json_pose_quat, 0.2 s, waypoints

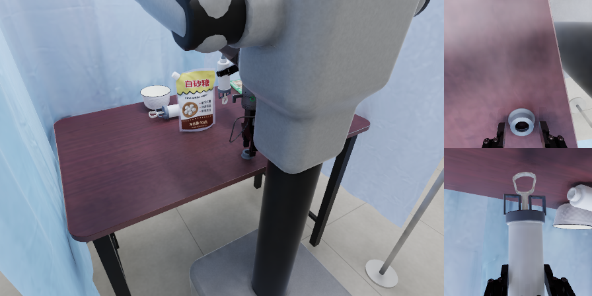R 449 -74 161, 86 24 -45, -31 95 -10, 43. L 156 12 30, 0 -1 -100, -97 26 0, 43. Camera -365 418 483, 71 -42 -57, -51 -86 1
{"right": {"position": [0.449, -0.074, 0.161], "rotation": [0.523, -0.160, 0.836, 0.041], "gripper": 0.043}, "left": {"position": [0.156, 0.012, 0.030], "rotation": [0.004, 0.610, -0.792, 0.003], "gripper": 0.043}}

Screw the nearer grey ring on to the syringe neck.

{"right": {"gripper": 0.030}, "left": {"position": [0.156, 0.014, 0.022], "rotation": [0.000, 0.607, -0.795, 0.002], "gripper": 0.039}}
